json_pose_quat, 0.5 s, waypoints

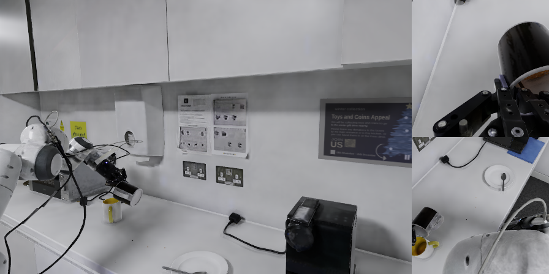R 682 264 163, 34 -71 -61, -93 -18 -31, 7. Camera -94 -778 562, 80 59 -13, 59 -81 -2
{"arm": {"position": [0.682, 0.264, 0.163], "rotation": [0.156, 0.648, -0.621, 0.412], "gripper": 0.007}}

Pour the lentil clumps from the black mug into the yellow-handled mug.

{"arm": {"position": [0.687, 0.286, 0.170], "rotation": [0.193, 0.618, -0.511, 0.566], "gripper": 0.000}}
